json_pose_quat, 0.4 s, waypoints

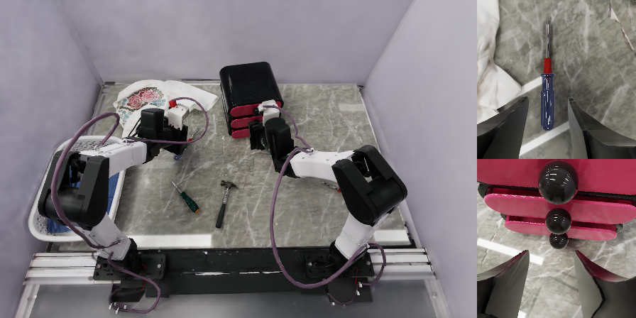R 422 -86 103, 88 27 -40, 30 -95 1, 54. L 408 192 73, 67 -36 -65, -47 -88 0, 46. Camera -123 9 860, 50 -2 -86, -2 -100 2
{"right": {"position": [0.422, -0.086, 0.103], "rotation": [0.080, -0.825, -0.129, -0.544], "gripper": 0.054}, "left": {"position": [0.408, 0.192, 0.073], "rotation": [0.104, 0.881, -0.220, 0.405], "gripper": 0.046}}

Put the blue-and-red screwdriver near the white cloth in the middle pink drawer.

{"right": {"gripper": 0.055}, "left": {"position": [0.410, 0.195, 0.021], "rotation": [0.100, 0.884, -0.217, 0.402]}}
